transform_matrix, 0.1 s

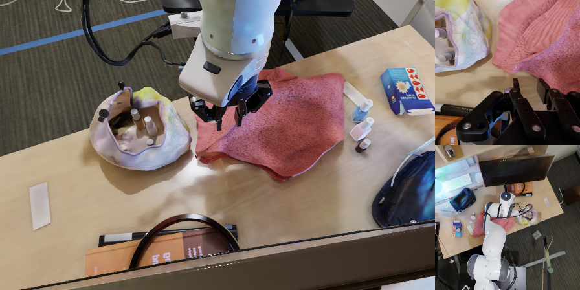R 681 -107 151, -1 -1 -100, -25 97 -1, 33. Camera 965 -126 607, -45 0 -89, -2 100 1
matrix: -0.968 -0.250 -0.011 0.681 -0.249 0.968 -0.012 -0.107 0.014 -0.009 -1.000 0.151; gripper: 0.033

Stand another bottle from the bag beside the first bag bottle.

matrix: -0.949 -0.315 -0.006 0.684 -0.315 0.949 -0.004 -0.141 0.007 -0.002 -1.000 0.155
